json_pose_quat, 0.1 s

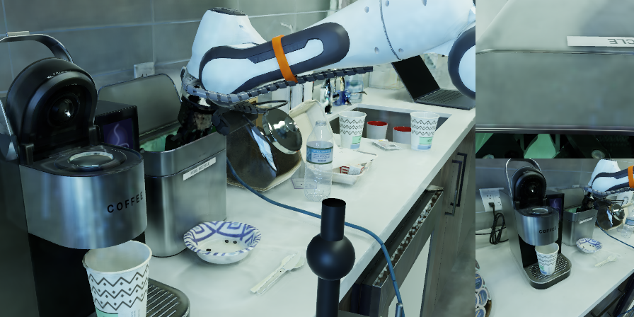R 859 101 133, 35 3 -94, -13 99 -2, 50. Camera 165 862 486, 55 -77 -31, -81 -58 0
{"arm": {"position": [0.859, 0.101, 0.133], "rotation": [0.178, -0.064, 0.982, 0.003], "gripper": 0.050}}

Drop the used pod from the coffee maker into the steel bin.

{"arm": {"position": [0.868, 0.097, 0.130], "rotation": [0.180, -0.054, 0.982, 0.011], "gripper": 0.066}}
